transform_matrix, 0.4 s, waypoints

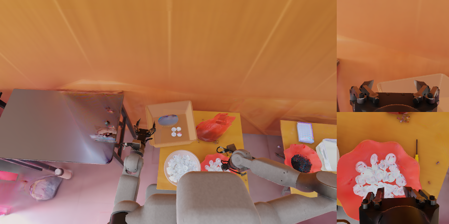R 283 -290 118, 3 1 -100, 31 -95 0, 41. L 537 201 265, 95 -16 -27, -15 -99 3, 88. Camera 38 57 1403, 44 1 -90, 2 -100 -1
right matrix: 0.949 0.314 0.025 0.283 0.314 -0.949 0.013 -0.290 0.028 -0.005 -1.000 0.118; gripper: 0.041
left matrix: 0.271 -0.154 0.950 0.537 -0.016 -0.988 -0.156 0.201 0.962 0.027 -0.270 0.265; gripper: 0.088

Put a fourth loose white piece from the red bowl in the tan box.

right matrix: 0.941 0.338 0.001 0.262 0.338 -0.941 0.000 -0.325 0.001 0.001 -1.000 0.080
